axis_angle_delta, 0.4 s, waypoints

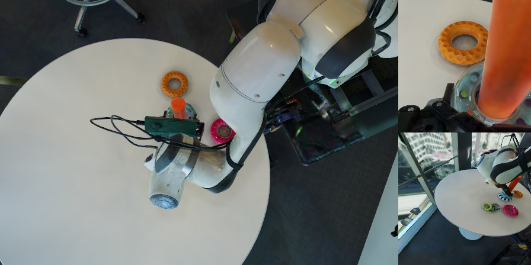R 510 -25 63, -39 -68 -62, -87 50 0, 88. Camera 568 238 1066, -8 -18 -98, -91 41 0

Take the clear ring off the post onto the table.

position: -0.1 0.0 -0.1; rotation: 0.40 0.74 0.54 0.1
